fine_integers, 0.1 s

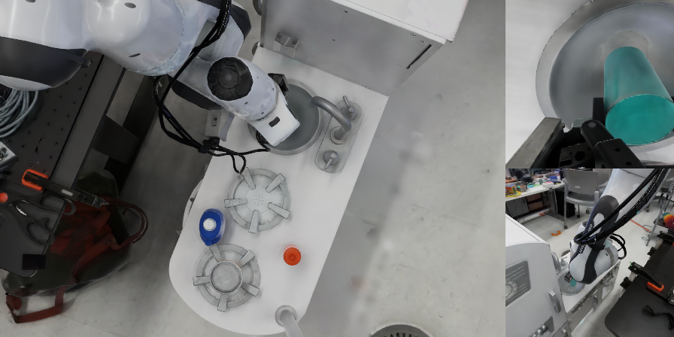R 610 192 37, 26 12 -96, -29 96 4, 50. Camera 646 -46 1311, -4 9 -100, 91 41 0
61046,19247,3738,-4098,28285,1223,5000

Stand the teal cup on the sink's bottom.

61529,20143,1744,-3710,28187,974,1055
